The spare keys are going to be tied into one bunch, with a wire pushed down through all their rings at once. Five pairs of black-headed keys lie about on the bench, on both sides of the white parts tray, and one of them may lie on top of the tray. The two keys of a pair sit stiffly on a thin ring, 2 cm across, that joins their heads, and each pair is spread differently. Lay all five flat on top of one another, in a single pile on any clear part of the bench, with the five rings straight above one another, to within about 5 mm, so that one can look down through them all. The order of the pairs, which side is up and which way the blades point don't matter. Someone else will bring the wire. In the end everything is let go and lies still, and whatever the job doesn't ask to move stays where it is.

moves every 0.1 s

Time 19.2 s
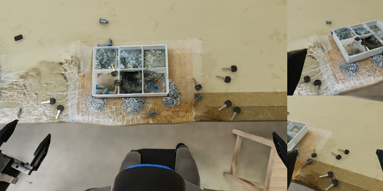C578 R570614259464528589593504536082e576631190 L433620259535527590593500464082e425635189

R499505502
R499510505500498500500
R497521510500495499500
R496530514499494498500
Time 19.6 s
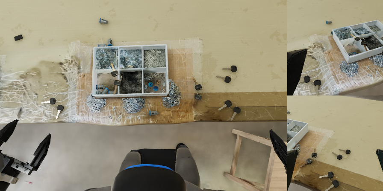C578 R570619261462526589592505538082e575634191 L433620259535527590593500464082e425635189

R493542520499492498500
R491551524498490497500
R490558529496487495495
R489561533494485494495
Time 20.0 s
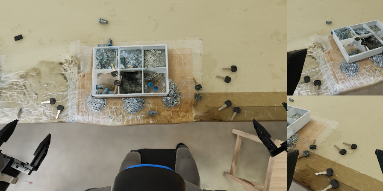C578 R567636270452529583587504549079e575641195 L433620259535527590593500464082e425635189

R490557537490483491500
R490553540486482488500
R492542538483483485500
R495535535482485484500
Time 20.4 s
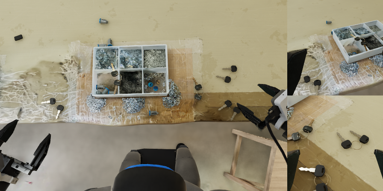C578 R563652285442549565575501566078e579638211 L433620259535527590593500464082e425635189

R497528532482486483500
R498527530481487482500
R500526526482488482500
R502529522482489481500
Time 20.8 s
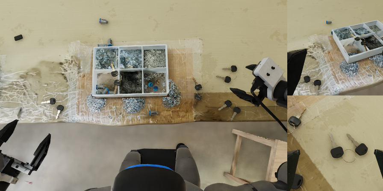C578 R560658298443569545562500579078e578631231 L433620259535527590593500464082e425635189

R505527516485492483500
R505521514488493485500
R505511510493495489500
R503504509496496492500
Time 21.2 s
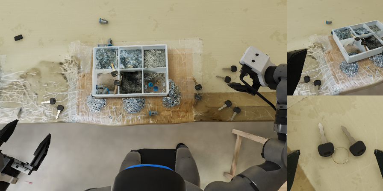C578 R561665303452583529555503583078e572631243 L433620259535527590593500464082e425635189

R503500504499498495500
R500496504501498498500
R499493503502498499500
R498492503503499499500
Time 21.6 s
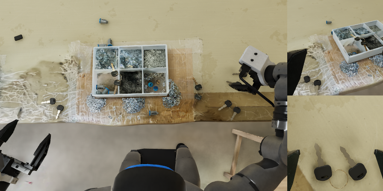C578 R562667302454585527555503583078e571631244 L433620259535527590593500464082e425635189

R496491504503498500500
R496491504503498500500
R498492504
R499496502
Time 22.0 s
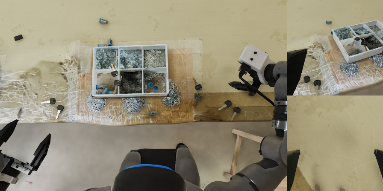C578 R561666303454584528554502584078e571631245 L433620259535527590593500464082e425635189

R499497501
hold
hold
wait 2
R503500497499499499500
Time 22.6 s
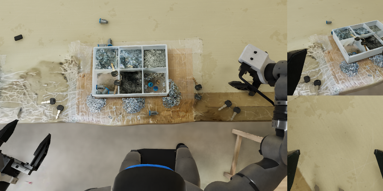C578 R561665303454584528553501584078e571630244 L433620259535527590593500464082e425635189

R506500494498499497500
R513500488497497494500
R517501482495495491500
R523503475493493488478
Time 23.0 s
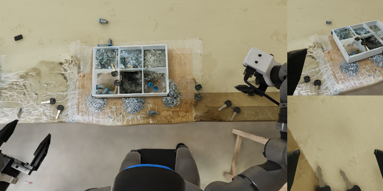C578 R566664299459588524550500586072e573628242 L433620259535527590593500464082e425635189

R526504471492491486478
R525504473492492487489e507486487
R520504477493493488500e506486488
R513505483495495493500
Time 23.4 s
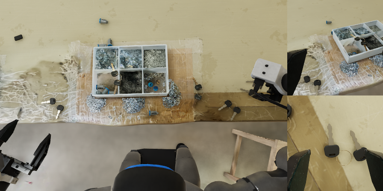C578 R574664290473595514543499590056e575624238 L433620259535527590593500464082e425635189

R508506488496496495500
R504504493498498498500
R502503496
R502503497
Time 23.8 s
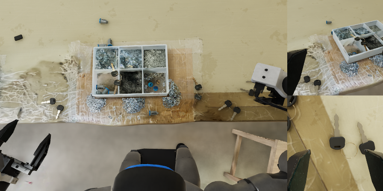C578 R576665288475596511540500592056e576623237 L433620259535527590593500464082e425635189

R501503498
R501503498
R501502499
hold
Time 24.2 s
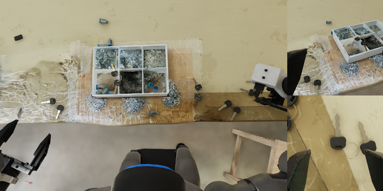C578 R576665288475596511540500592056e576623237 L433620259535527590593500464082e425635189

hold
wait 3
R498508501499500500482
R497514502499500500482
R497515502500500500491
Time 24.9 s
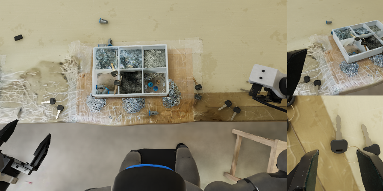C578 R575668288475596510540501592039e576625237 L433620259535527590593500464082e425635189

R498512502
R497510502
R497507502
R498507501
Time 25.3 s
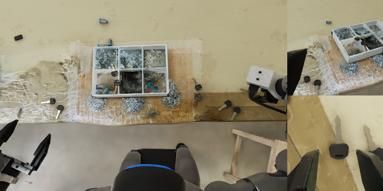C578 R575672289475596510541501591039e576626237 L433620259535527590593500464082e425635189

R498507501e499497502
R499507501e499496502
R499506500
R501506499
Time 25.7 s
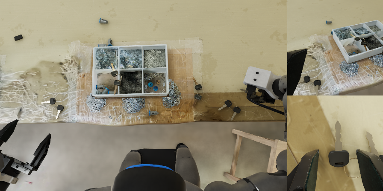C578 R574673289474596511539500592039e575625238 L433620259535527590593500464082e425635189

R501504499
R501504499
R501504499
R501504499
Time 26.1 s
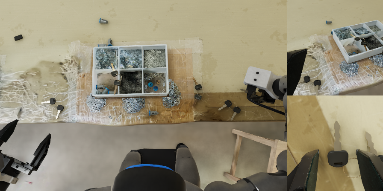C578 R574673289474596511539500592038e576625238 L433620259535527590593500464082e425635189

R501504498
R501504498
R500504498
R501504498
R501504498
R501504498498500499462
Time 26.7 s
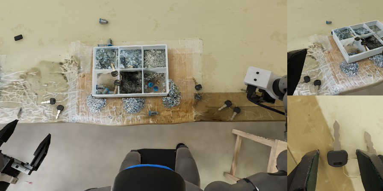C578 R574673289474596511539500592031e576625238 L433620259535527590593500464082e425635189

R500504498498500499462
R500504498498500500477
R500504498499500500481
R500504498499500500481
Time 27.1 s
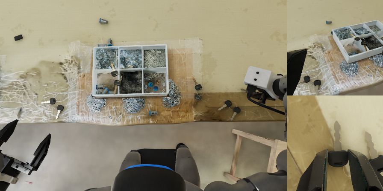C578 R574673289474596511540500592020e575625238 L433620259535527590593500464082e425635189

R500504498499500500481
R501504498
R501504498
R500504498
R500504498
R500504498
R501504498
R501504498
R500504498
R499498498
R499493498498499499490
R487487497499494499490
R477481498500490499490
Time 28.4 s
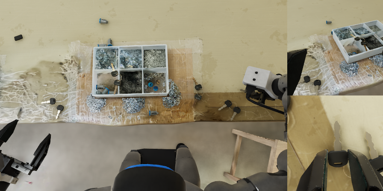C578 R572672289475596509537501593020e575624238 L433620259535527590593500464082e425635189

R460481497501484500490
R449483496501480500490
R444487495501478500490
R444489495501478500490
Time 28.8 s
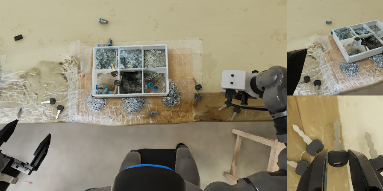C578 R554667287472596502514502599020e575622239 L433620259535527590593500464082e425635189

R452493496501481500490
R461495496501485500490
R473496498501489500490e494493509
R481495499502492499490e495491506
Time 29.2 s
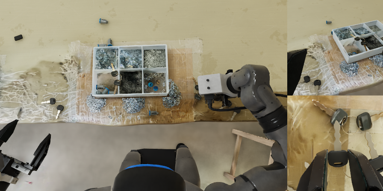C578 R541666285473596497496502600020e572622243 L433620259535527590593500464082e425635189

R490497499501496500490
R495499499
R497497501
R497496501
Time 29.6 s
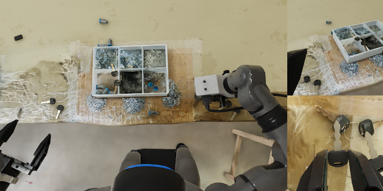C578 R539666285473596496494502600020e572621244 L433620259535527590593500464082e425635189

R497496502
R498496502
R498496502
R499497501
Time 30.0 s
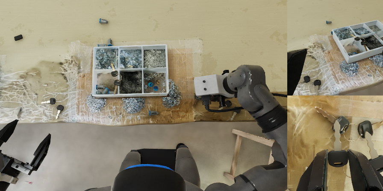C578 R539666285473596497494502600020e572621244 L433620259535527590593500464082e425635189

R499498501
hold
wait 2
R492503500
R486505499
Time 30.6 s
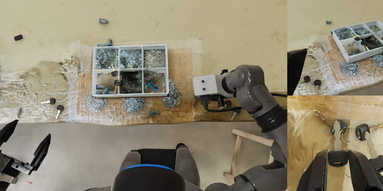C578 R537666285472596498493501600020e571621244 L433620259535527590593500464082e425635189

R484507499
R487508498
R490508498
R492507498
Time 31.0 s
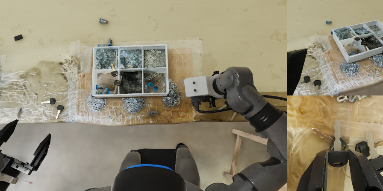C578 R533668285472596498493500600020e570622246 L433620259535527590593500464082e425635189

R493507498
R495508499
R497509499e498498502
R499508498e499497501
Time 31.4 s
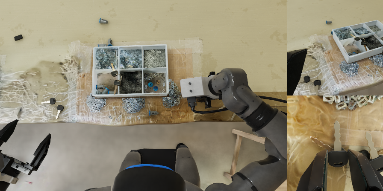C578 R530670285472596498493500600020e569623247 L433620259535527590593500464082e425635189

R500507497
R501507498
R501505499
R501504499
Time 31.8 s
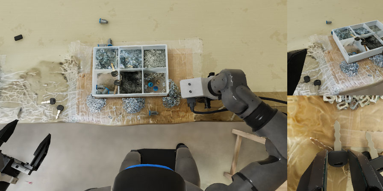C578 R531671285472596498494500600020e569622247 L433620259535527590593500464082e425635189

R501503498
R501503498
R501503498
R501503499
R500502499
hold
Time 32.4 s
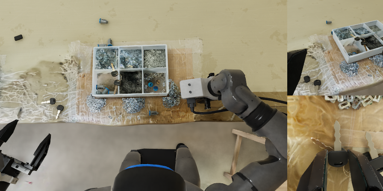C578 R531671285473596497493501600020e569622247 L433620259535527590593500464082e425635189

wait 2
R500500500500499500514
R500500500500500500508
R500500500500500500505
hold
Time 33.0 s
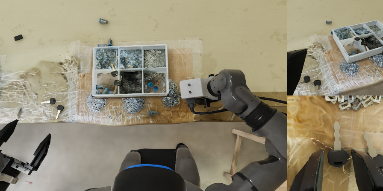C578 R530671284473596497493501600028e569622247 L433620259535527590593500464082e425635189

hold
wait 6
R501495500 L502504502501502500500
R502491500 L503508503501505500500
R513486500 L507518507502510499500
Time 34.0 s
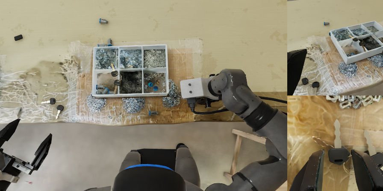C578 R532670284473596497493501600028e570622246 L434622259539525589592499460082e425637189

R523483499 L509526510503513499500
R536483499501499501527 L513537515504518499494
R543486498501499501527 L517545518504522499494
R552487498501499500515 L520552520505527498494
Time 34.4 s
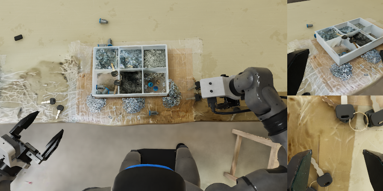C578 R545665283473596496495502600054e573619240 L439633264559517579580500440076e426646193

R557487498 L522556521505529497500
R556487498 L516563523501528501494
R553488498 L512568524497527505495
R544490499 L496555519490515514500
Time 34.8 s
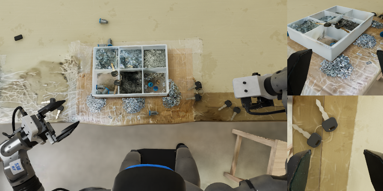C578 R564661283473596498493500600055e575617236 L443653272580517558558502419070e425652204

R538494497 L483540513485503520500
R529501493 L474523508483493523500
R523505492497502500500 L472511508484490523500e489467504
R513506493497502500500 L470506507484488522500e490464505
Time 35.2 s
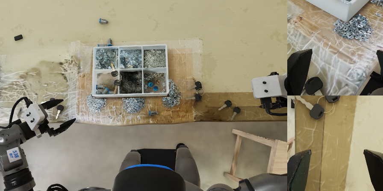C578 R573659282473596498493500600055e573613238 L434665275568551553562499422070e421644208

R506503497 L470501509485488521500
R503501498 L473500509486488518500
L474500509486489517500
L478500507488491514500
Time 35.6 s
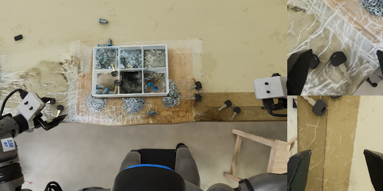C578 R574660282473596498494501600055e573613238 L425667277547574548572500430070e419633212

L481501505490492511500
L487500504494494508500
L491498504496496505500
Re497496503 L495496504499498503500
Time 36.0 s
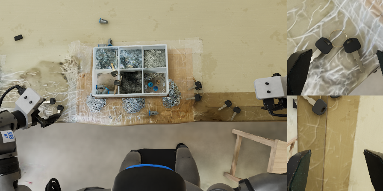C578 R574659282473596498494501600055e573613239 L420669277536583543576500435070e419629215

Re497496503 L498495504
R501502499 L501494504
R501503498 L501494504
L501494504
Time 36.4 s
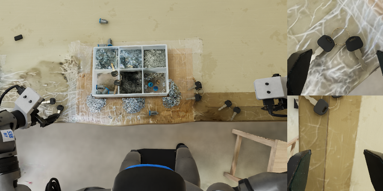C578 R574660281473596497494501600055e572612239 L419669277535583543577500436070e419628215

L501494504
L501494504
L501495503
L501497502
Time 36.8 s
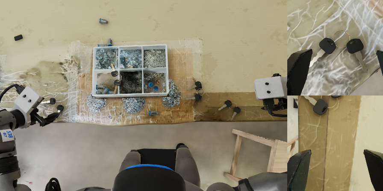C578 R574660281473596497494501600055e572612239 L419668278535583544577501436070e419628216

L501498501
hold
hold
hold
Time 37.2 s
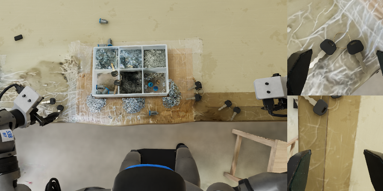C578 R574659281473596497494501600055e572611239 L420668278535582544577502436070e419628216

hold
L498502502499504500467
L497504504499507500467
L494509504499510500481
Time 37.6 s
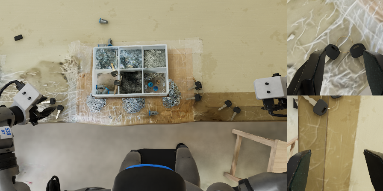C578 R574659281473596497494501600055e572611239 L420667280538582543572503431038e420626218

L493514502498511499500
L491515501498511499500
L490527495492510501500
L488529489489507504500
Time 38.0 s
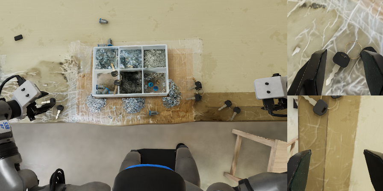C578 R574659281473596497494501600055e572611239 L419669283545580539562503422037e420631224

L491518494494505503500
L494514496496504502500
L497511498498503501500
L499510498498502501500
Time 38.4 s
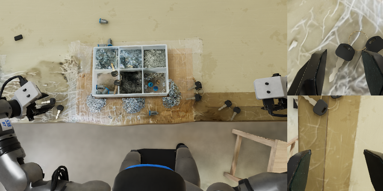C578 R574659281473596497494501600055e572611239 L417672282545582535559502419037e421634227

L499510497
L500509498
L500508498
L501506499
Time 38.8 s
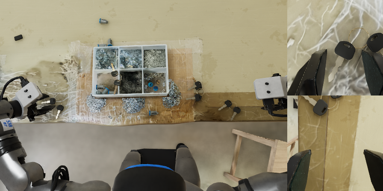C578 R574659281473596497494501600055e572611239 L417674282545582535558502419037e421634228

L501505499e500496501
L501505498e500496501
L501504498
L500503498
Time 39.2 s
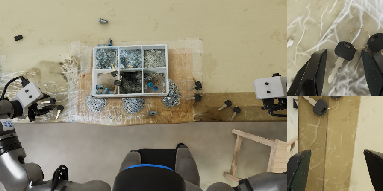C578 R574659281473596497494501600055e572611239 L417674282545582535558502418037e421634228

L500503498
L501503499
L501503499
L500503499499500500463
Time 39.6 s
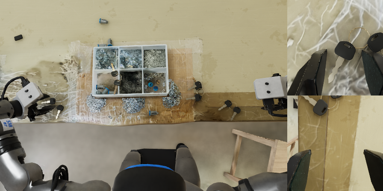C578 R574659281473596497494501600055e572611239 L417674282546582534558502418030e421633228

L500503498499500500463
L499502499499500500478
L500502499499500500479
L500503499499500500479
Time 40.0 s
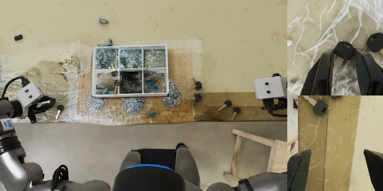C578 R574659281473596497494501600055e572611239 L417674282546582534557502418022e421634228

L500502499499500500479
L499502499
L499502499
L500502499
L500502499
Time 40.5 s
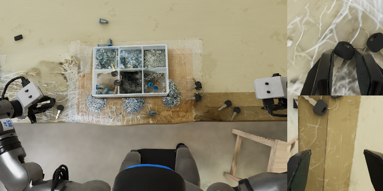C578 R574659281473596497494501600055e572611239 L417674282546582534557502418022e421633228

L500502499
L499502499
L499502499
L500502499
L501496499
L502491500
L510480500500502500490
L519470502501505500490
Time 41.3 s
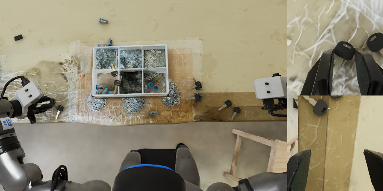C578 R574659281473596497494501600055e572611239 L418672281545583532557500418022e421632227

L535460505502508500490
L547457507502510499490
L560463507502513499490
L568472507501514499490
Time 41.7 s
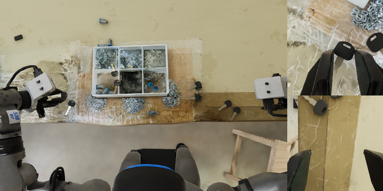C578 R574659281473596497494501600055e572611239 L435659284550582527546501411022e421628228

L572485506500515500490
L572495504500515501490
L571499504500515501490
L571499505500515502490
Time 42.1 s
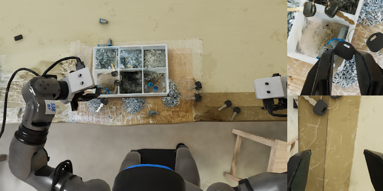C578 R574659281473596497494501600055e572611239 L463657286556582516527500404022e426631239

L570498506500515502490e527499541
L568499506501514502490e532495540
L569500505500514501490
L571500506499514500490
